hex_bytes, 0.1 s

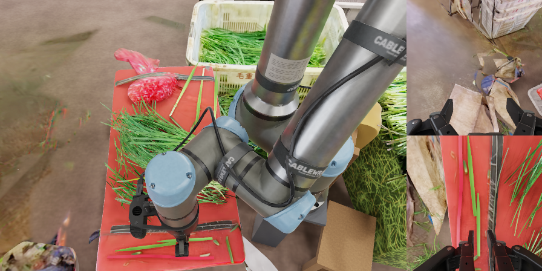R -43 699 188, 0 100 0, -5 0 100, 24. L -322 266 -338, -47 87 14, 29 1 96, 87. Camera 1120, 0 83 56, 100 -1 0

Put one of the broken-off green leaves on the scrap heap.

8497FB85C7FF7FE7F1CB980080080080080080000C
